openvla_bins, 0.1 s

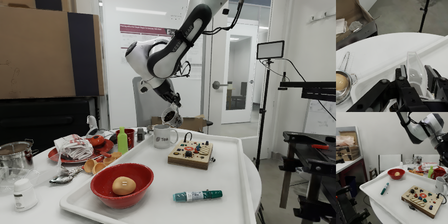R 41 -36 833, 53 57 63, 66 19 -73, 26. Camera 322, 0 -98 -19

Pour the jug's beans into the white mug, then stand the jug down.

124 127 126 136 125 118 1
